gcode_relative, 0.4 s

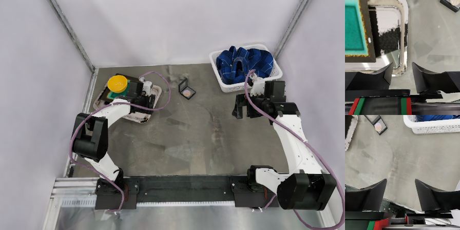R 279 -271 185, 62 28 -73, 23 -96 -17, 87. L 382 187 65, 55 -22 -81, -31 -95 4, 58. Camera -167 7 938, 50 4 -86, -1 -100 -5

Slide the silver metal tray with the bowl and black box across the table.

T2 G91 G1 X5.7 Y-6.3 Z-6.0 A0.6 B0.0 C-0.5 S57.7
